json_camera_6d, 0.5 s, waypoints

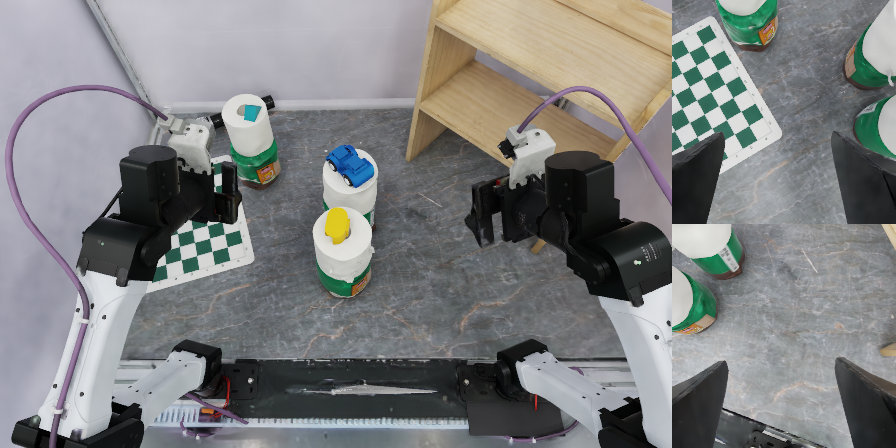R 252 -23 713, -28 -36 89, 93 -33 16, 79. L -207 -57 764, 21 -46 86, 97 19 -13, 77. Camera 951, -3 -49 -87
{"right": {"position": [0.252, -0.023, 0.713], "rotation": [-0.242, -0.871, -0.427, 0.929, -0.335, 0.158], "gripper": 0.079}, "left": {"position": [-0.207, -0.057, 0.764], "rotation": [0.101, -0.866, -0.490, 0.973, 0.189, -0.134], "gripper": 0.077}}

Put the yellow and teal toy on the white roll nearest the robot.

{"done": true}
